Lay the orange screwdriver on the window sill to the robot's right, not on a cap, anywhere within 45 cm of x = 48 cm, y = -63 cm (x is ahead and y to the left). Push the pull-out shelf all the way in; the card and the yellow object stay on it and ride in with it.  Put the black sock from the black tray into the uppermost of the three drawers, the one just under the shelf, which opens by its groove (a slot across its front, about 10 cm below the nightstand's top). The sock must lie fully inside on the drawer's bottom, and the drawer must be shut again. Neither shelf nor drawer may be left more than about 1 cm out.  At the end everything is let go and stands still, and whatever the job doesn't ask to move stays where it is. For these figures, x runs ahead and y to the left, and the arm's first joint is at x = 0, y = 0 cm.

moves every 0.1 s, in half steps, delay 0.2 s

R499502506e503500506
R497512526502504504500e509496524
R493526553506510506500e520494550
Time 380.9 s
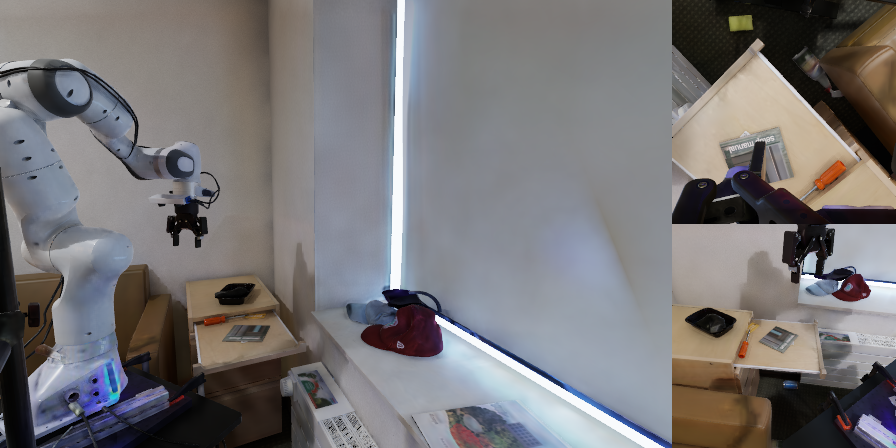C508 R374562525499600491405501531086e353460418

R489544588508518509500e531494582
R484562620509526512500e543496619
R483584647510532515500e552504652
R484608666509538517500e556516677
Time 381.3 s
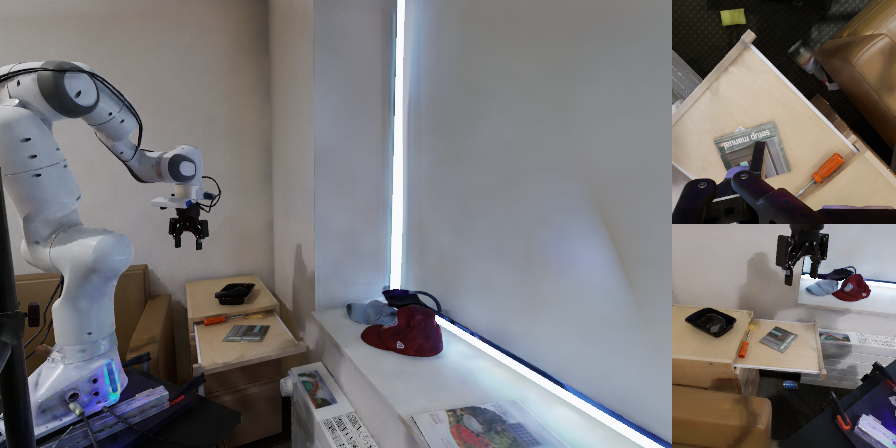C508 R373566531497600495406499535086e354460423

R488632675509544517500e554532696
R494654676508548514500e548552707
R501674668507552511500e542572708
R503688656507554508500e534592703
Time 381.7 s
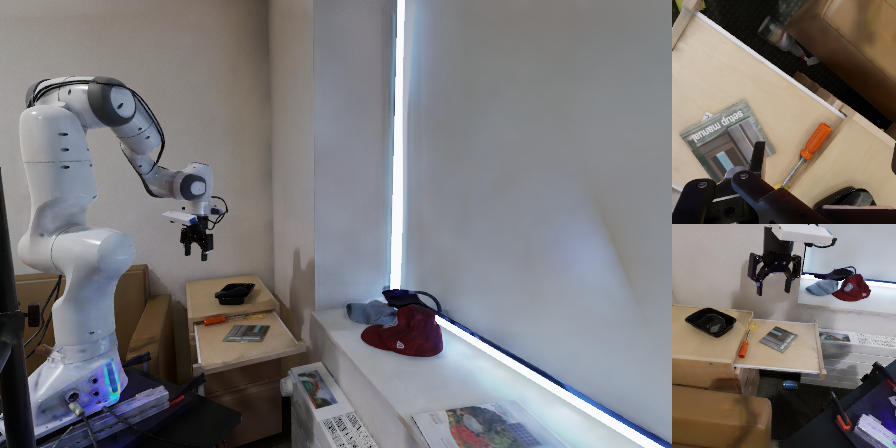C508 R371580551489599502414490551086e361462444

R508694640506554506500e525608691
R513694623505552503500e514618674
R518686602506548501500e505622653
R520672583505542499500e498618628
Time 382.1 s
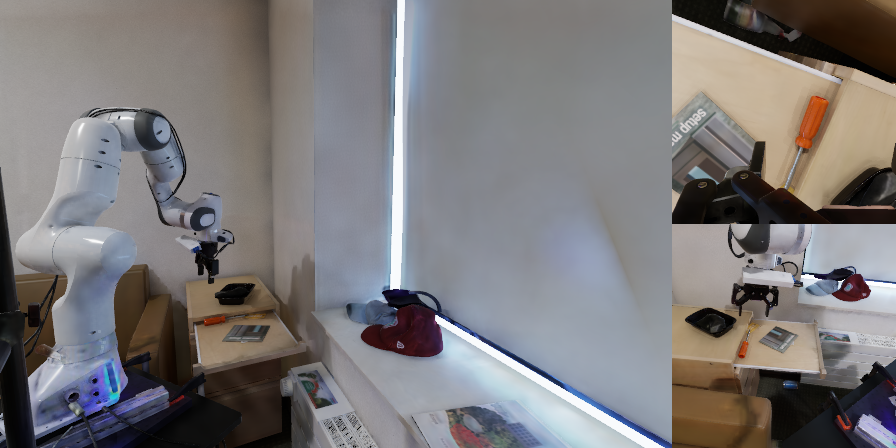C508 R371608570487599508431485571086e366473471

R520648566505536496500e494608603
R519616552505530496500e493590577
R513576542505522496500e494564552
R509538533505514499500e495536529
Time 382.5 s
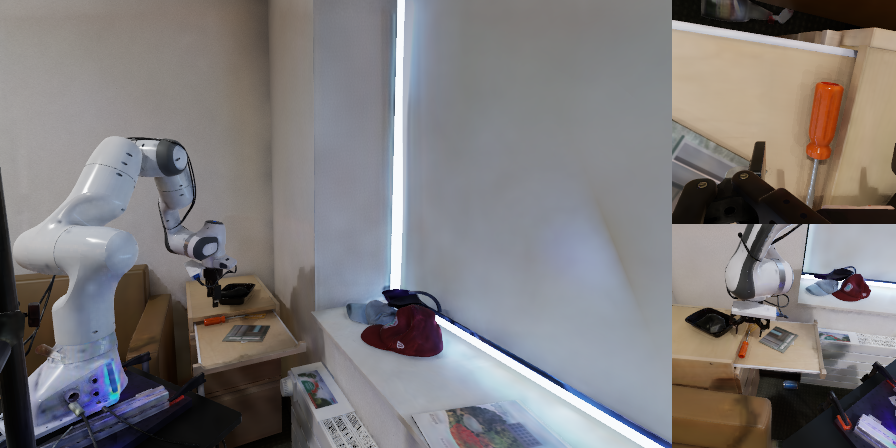C508 R373634579489599512446484583086e367488489

R507510527505510499500
R506496522505506499500
R504492516503504499500
R504494514
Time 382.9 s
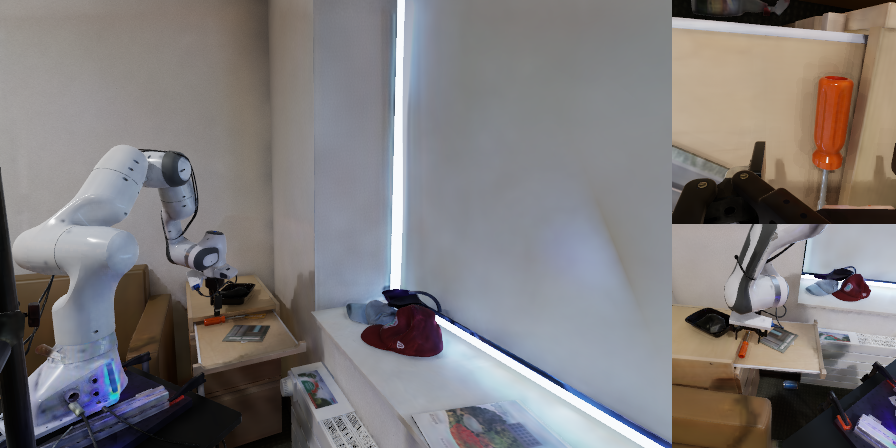C508 R374641582491599513451484586086e366495494

R504496509
R503498506
hold
hold
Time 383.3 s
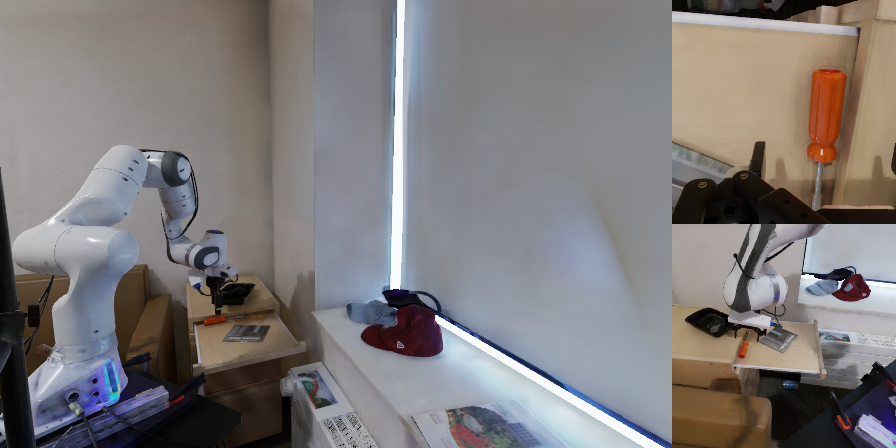C508 R375641583491599514452483586086e366495494

hold
hold
hold
R497512501500500500460
R494524499500500500460
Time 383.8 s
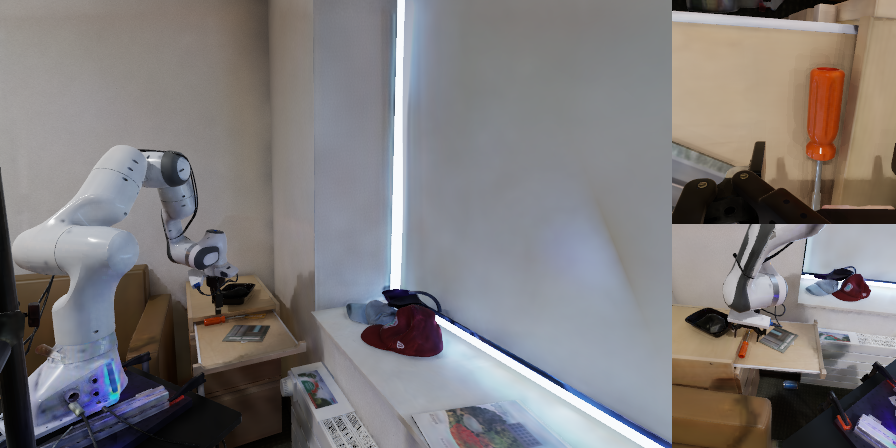C508 R375640584492599515452483586086e366495494

R492534498500500500462
R491540500503500499473
R492542502503500499482
R494542503503500499491
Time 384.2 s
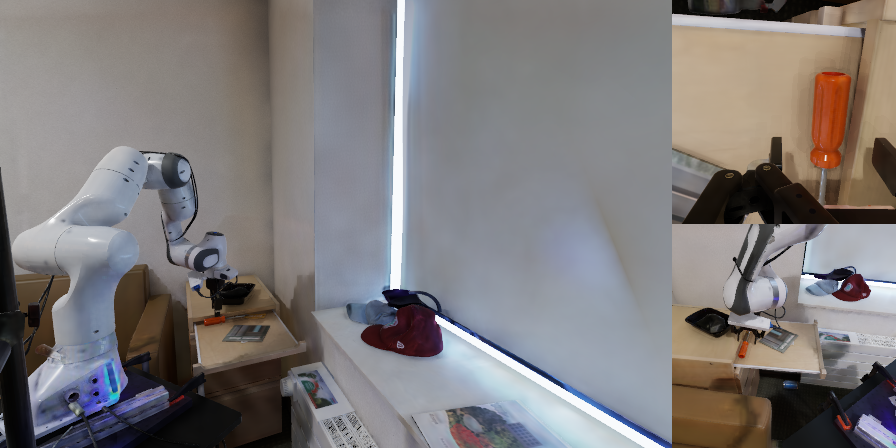C508 R374643583492599514452484587060e365496496

R494540506
R493538508
R494532506
R496528502
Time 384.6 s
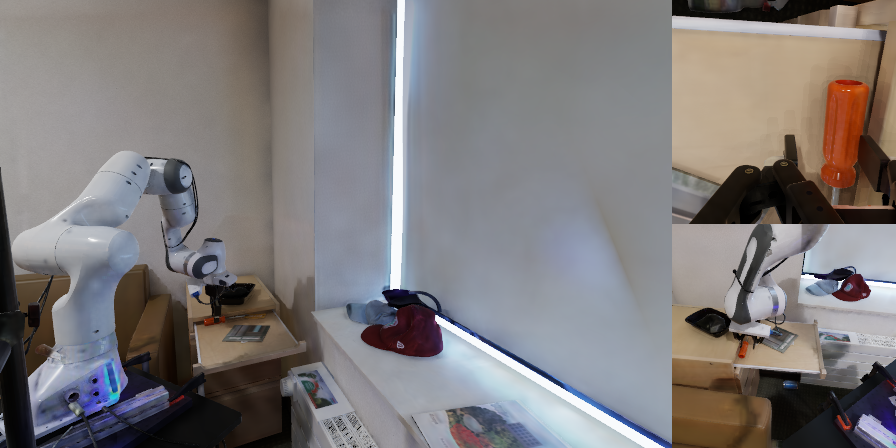C508 R374650582493599514453484587047e365500498

R505528487
R510528474
R516526463
R521526455
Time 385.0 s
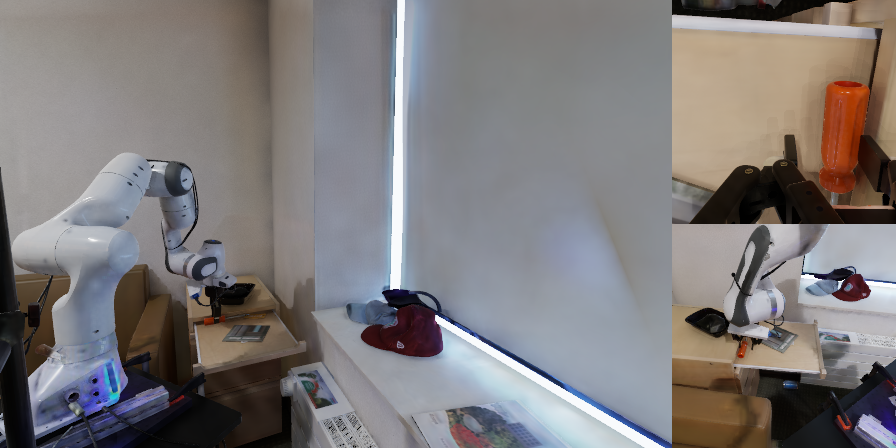C508 R374651584493599515453483587047e365502499

R526526446
R529526436496496502500
R527520432495494501500
R525514432495494501500
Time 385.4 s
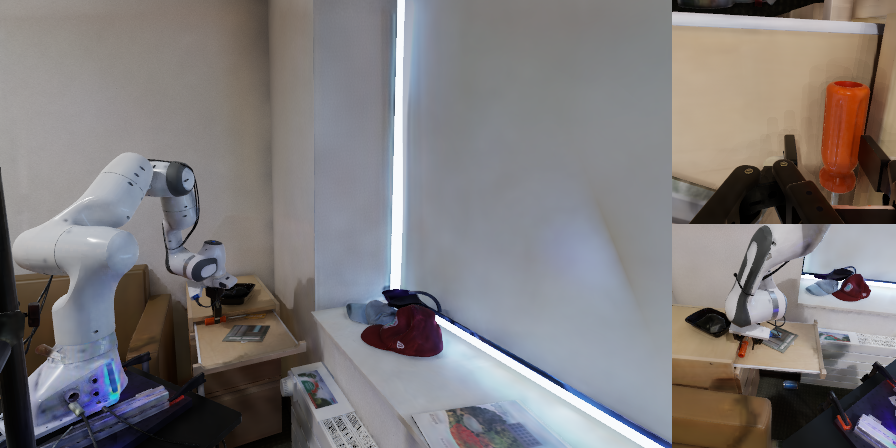C508 R375651583493598517454481587047e367501499

R516502440495494501500
R500500500500500500500
R500500500
hold
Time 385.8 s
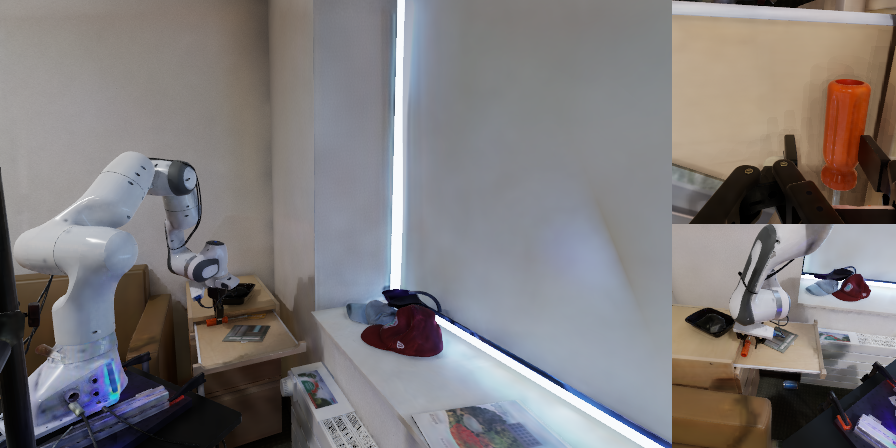C508 R377651581493598517455481587047e368501498

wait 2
R494500506
R489500512499496502500
R484504516
R482508515496496502500
R484514512496496502500
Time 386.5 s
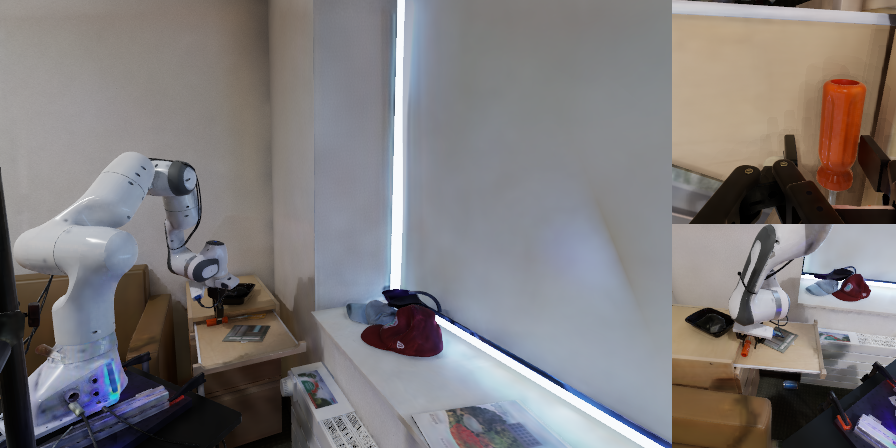C508 R377650583493598518454481587047e368501498

R489516507
R494514503
R494516503
R494518503
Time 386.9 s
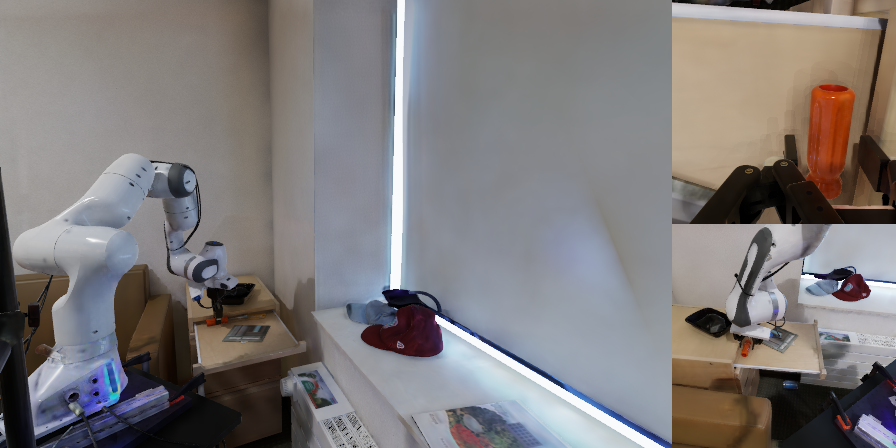C508 R375652584492598518453481586047e368503499

R493520505
R493520505
R493514505
R493508505
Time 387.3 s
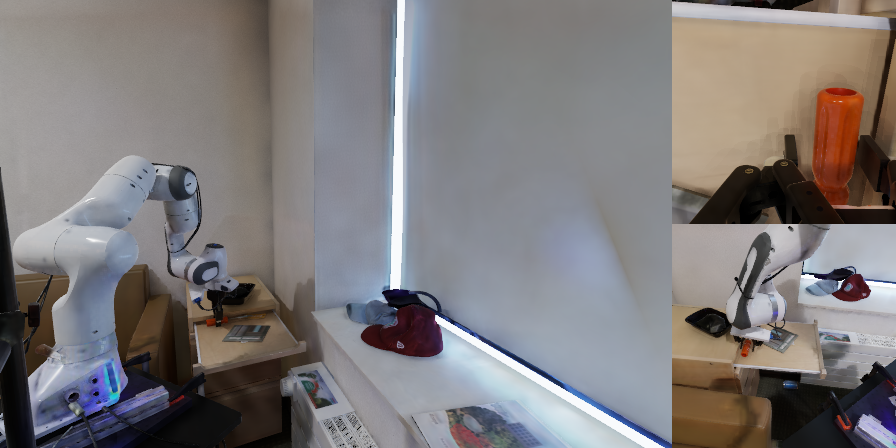C508 R375654584492598517453481586047e368504500

R500500500500500500500
hold
R500498500
R499496497
R499496497
R500494496
R500494496
R501494494496498500490
R503494490494498499490
R501496489489498496492
R501500487484498496500
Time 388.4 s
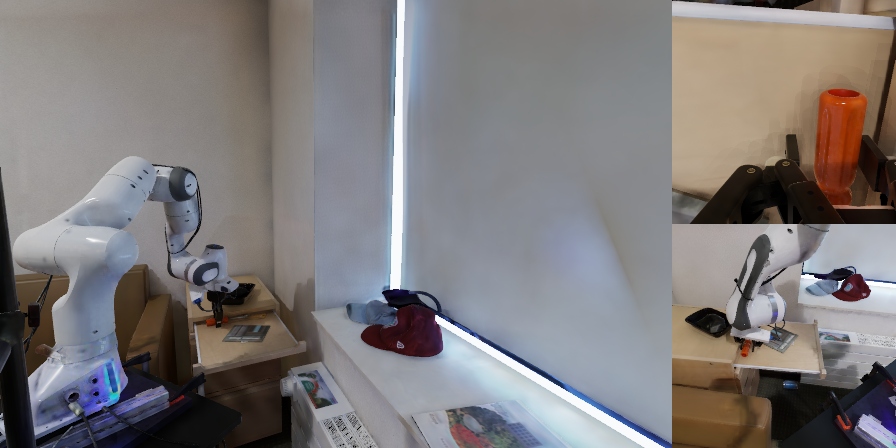C508 R375655584492598517453482587040e367505500

R500500488482498495500
R501502489485498494500
R502502492489498496500
R504502493492498498500
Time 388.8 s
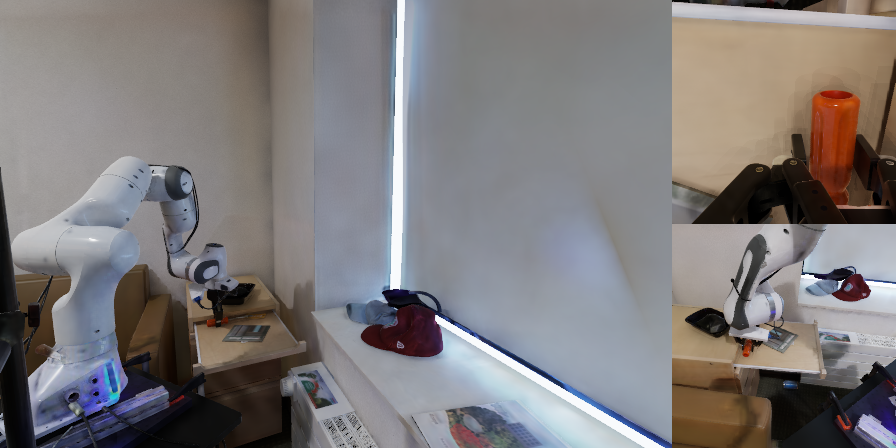C508 R375655583495599512453487587037e364505501

R505502491494498499500
R505502491494498499500
R505502491494498499464
R503500495496498500464
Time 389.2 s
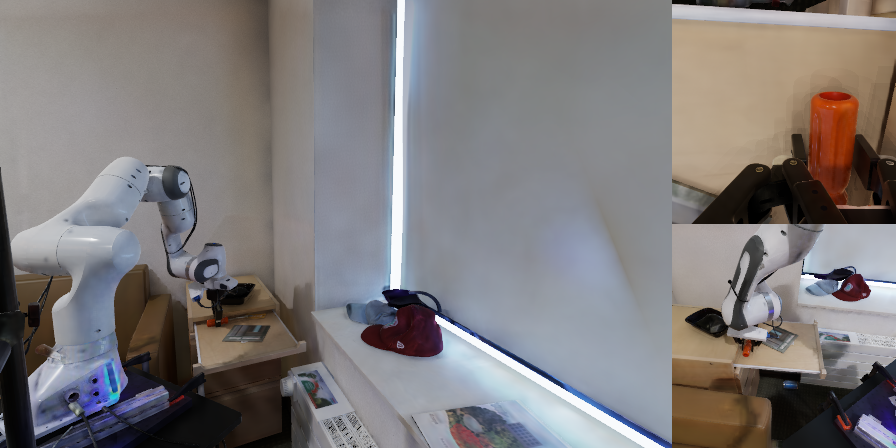C508 R375655583496599510453489588037e362506501

R500500496497498501466
R499500497497500501470
R499500497499500502470
R499500497500500500470
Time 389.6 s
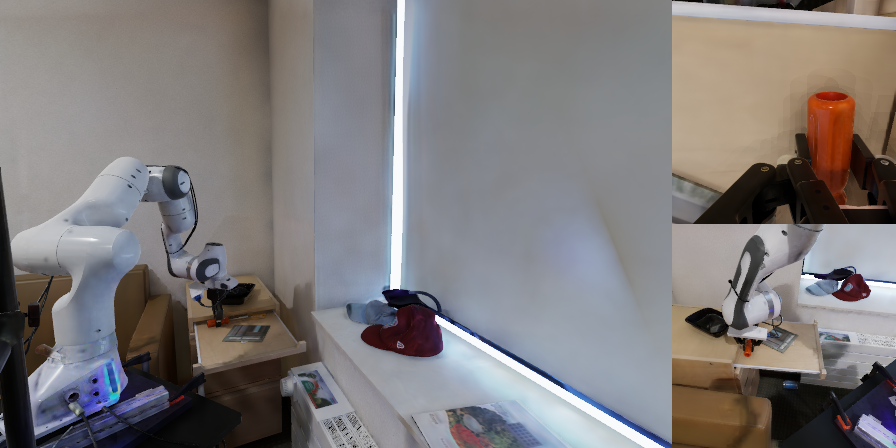C508 R376655583496600508452491587031e362506501

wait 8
R502480497
R502460497
R505424491
R505390487498500499490
R514354471490500497490
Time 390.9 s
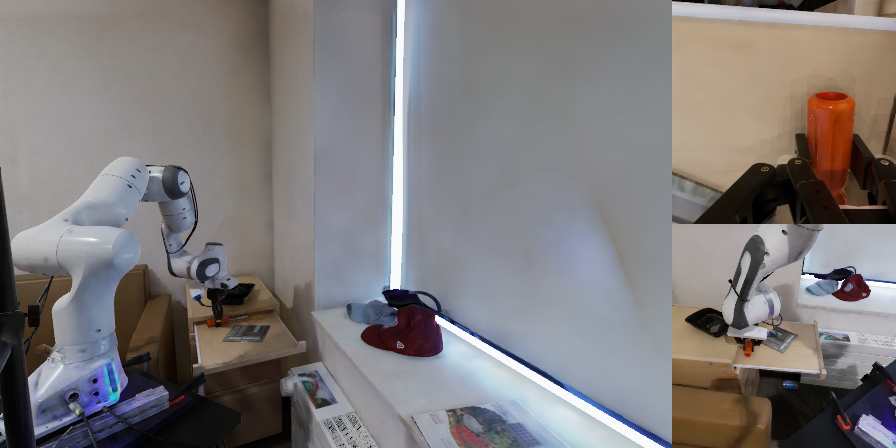C508 R376654583496600507452492587031e362504500

R520332454485500494490
R512366459489502496490
R520398445492502498490
R531430433494502499490
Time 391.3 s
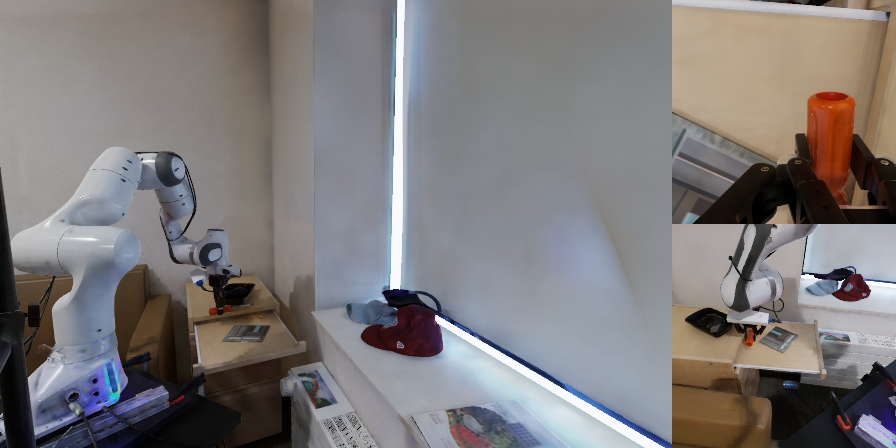C508 R379639581499600504451496587031e361495495

R549448422495500497490
R540458438
R542462439
R546464439499498502490
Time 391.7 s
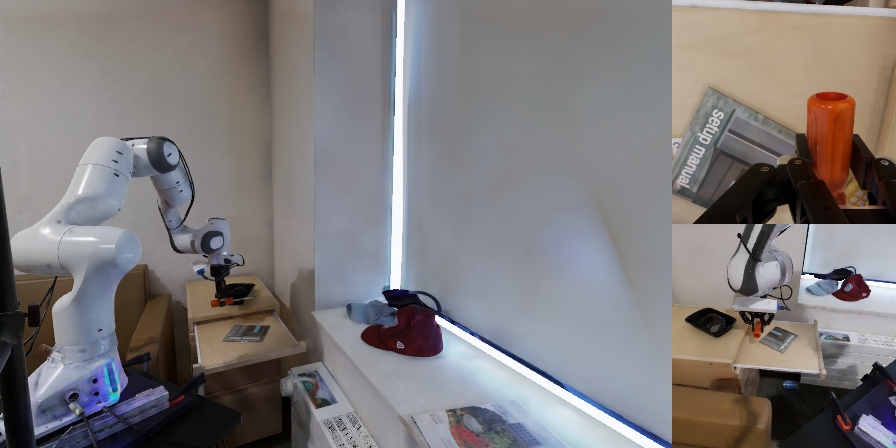C508 R385630573500600500453500588031e361486488

R556466433
R549468447
R551468446503496502490
R552468445506494501490
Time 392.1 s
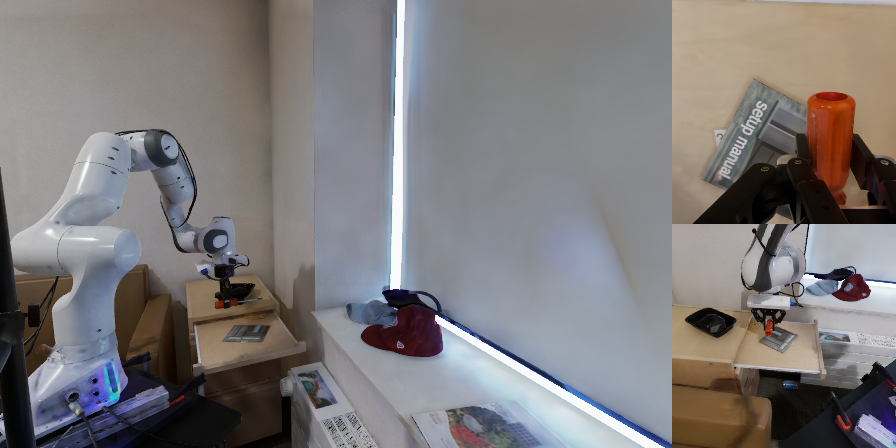C508 R393628564501600498455502589031e364482484

R560468440506494501490
R548468452507496499490
R551468451507496499490
R552468449507496499490
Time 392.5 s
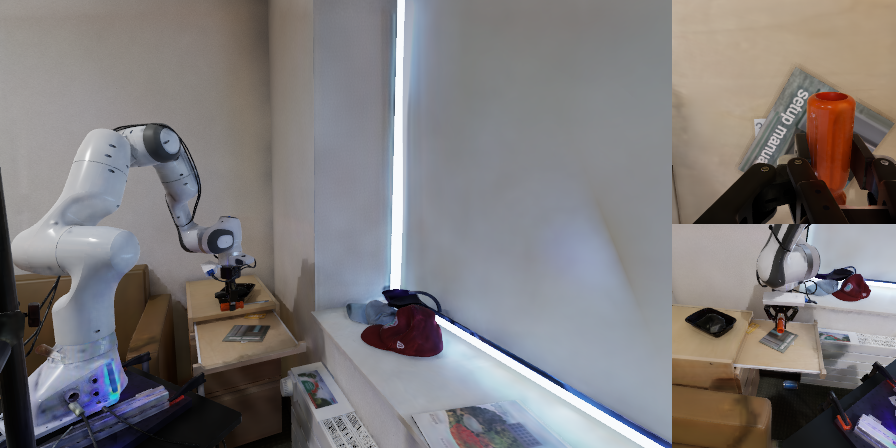C508 R402626555500600497455503589031e367479480

R559468444507496499490
R549470454507496499490
R552470454507496499490
R556470451507496499490
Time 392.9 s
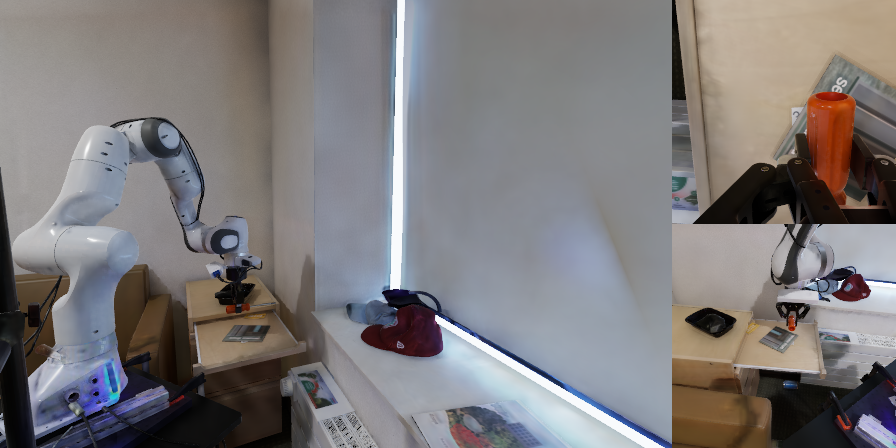C508 R410625546500600496455503589031e370477477

R563470446507496499490
R553470456507496499490
R554470455508496498490
R556470454508494498490
